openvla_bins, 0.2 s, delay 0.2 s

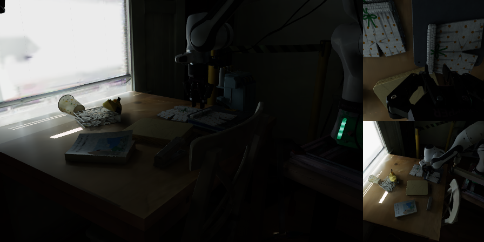R 66 -64 1254, 2 95 31, 76 19 -63, 38. Camera 449, 0 -95 -33

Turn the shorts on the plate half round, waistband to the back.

128 132 129 128 128 128 111
